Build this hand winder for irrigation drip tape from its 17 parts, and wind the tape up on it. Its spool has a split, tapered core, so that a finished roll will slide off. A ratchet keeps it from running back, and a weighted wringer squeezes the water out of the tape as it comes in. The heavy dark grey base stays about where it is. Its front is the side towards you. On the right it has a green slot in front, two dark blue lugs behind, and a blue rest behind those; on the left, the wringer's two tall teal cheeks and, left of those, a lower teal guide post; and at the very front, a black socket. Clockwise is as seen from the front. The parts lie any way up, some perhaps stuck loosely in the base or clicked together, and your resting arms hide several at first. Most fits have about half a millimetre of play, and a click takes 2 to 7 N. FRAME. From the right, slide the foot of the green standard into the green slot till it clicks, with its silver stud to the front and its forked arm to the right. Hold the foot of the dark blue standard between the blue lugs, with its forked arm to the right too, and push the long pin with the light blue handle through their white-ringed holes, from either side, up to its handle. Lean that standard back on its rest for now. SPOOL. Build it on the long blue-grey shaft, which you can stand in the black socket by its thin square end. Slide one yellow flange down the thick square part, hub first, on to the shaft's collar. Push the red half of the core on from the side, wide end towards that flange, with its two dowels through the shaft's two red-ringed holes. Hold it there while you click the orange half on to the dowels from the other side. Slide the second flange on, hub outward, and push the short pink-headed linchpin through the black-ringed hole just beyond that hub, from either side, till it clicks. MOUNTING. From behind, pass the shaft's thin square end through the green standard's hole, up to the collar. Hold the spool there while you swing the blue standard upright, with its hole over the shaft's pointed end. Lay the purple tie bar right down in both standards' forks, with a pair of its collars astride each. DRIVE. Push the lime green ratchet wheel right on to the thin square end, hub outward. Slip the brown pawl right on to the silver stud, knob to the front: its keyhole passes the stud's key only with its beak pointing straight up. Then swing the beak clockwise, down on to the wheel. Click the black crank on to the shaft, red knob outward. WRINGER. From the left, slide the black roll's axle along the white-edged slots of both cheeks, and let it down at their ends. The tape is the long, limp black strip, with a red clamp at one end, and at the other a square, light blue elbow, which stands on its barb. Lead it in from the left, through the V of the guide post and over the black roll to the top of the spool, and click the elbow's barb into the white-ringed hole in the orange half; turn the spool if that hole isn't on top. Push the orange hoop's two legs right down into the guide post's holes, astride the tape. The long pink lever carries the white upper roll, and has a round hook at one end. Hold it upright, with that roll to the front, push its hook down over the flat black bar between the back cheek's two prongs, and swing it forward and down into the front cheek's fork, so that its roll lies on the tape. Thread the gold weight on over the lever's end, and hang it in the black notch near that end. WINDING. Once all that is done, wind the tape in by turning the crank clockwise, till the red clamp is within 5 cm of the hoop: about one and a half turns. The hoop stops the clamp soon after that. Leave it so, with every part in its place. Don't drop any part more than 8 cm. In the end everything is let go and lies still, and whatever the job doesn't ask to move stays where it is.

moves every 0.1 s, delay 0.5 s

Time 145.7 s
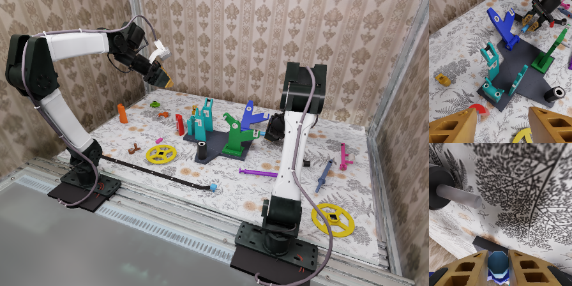C535 R555647468467582548467537413016 L463589464578559521530493405045

L496491472501510491500
L497493473500509492500
L496493473501508491500
L495492473501508491500
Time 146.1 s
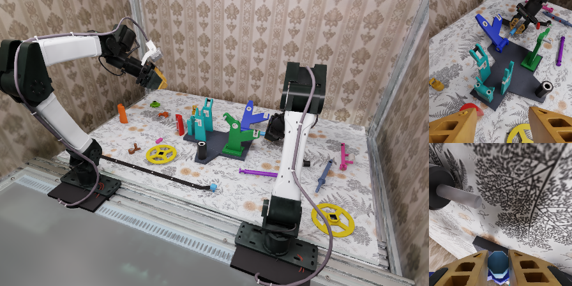C535 R555647468467582548467537413016 L460588459583553516523494403045

L496493474501508491500
L496493477501508491500
L496495478500507492500
L497495479500507493500
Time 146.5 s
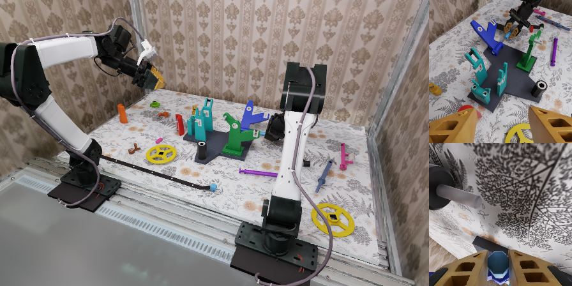C535 R555647468467582548467537413016 L458587456585550514519495402045

L499495479500507493500
L500495480499507493500
L500495481499506494500
L500495481499505494500
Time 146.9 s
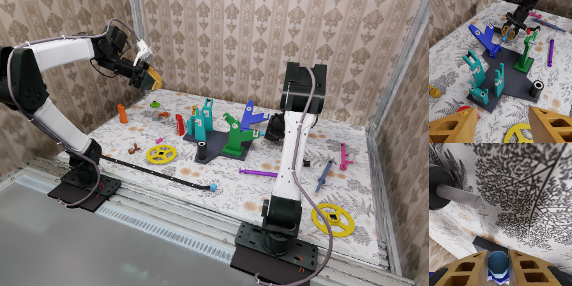C535 R555647468467582548467537413016 L456586454587547514517497402045

L501495481499505494500
L501495484499505494500
L502495489499504495500
L502498494498503497500
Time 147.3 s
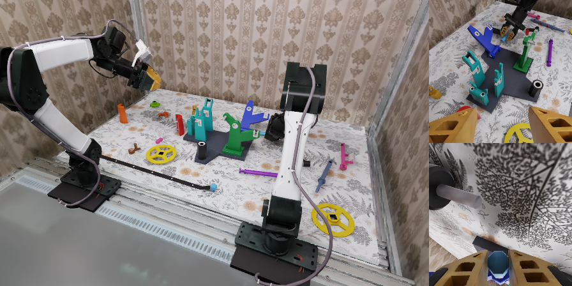C535 R555647468467582548467537413016 L456586454588546513516498401045

L501499497
hold
hold
hold
